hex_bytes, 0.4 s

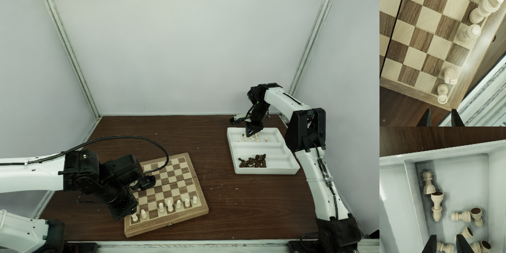R 286 589 670, -16 99 3, 13 -1 99, 23. L -189 557 279, 18 97 14, 62 0 -79, 22. Camera 656, 0 63 78, 100 1 0

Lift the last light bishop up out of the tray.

88D7E581781580D82FC0C800800800800800800C48
